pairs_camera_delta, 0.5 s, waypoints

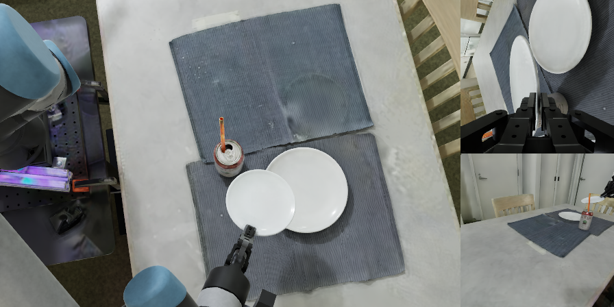R 33 155 927, 31 -58 76, -25 72 65, 5. Camera 1132, 0 -22 -98

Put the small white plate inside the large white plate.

position x=+87 y=-25 z=+106 rotation rx=-0.2 ry=+2.6 rz=+10.2 grip=-5
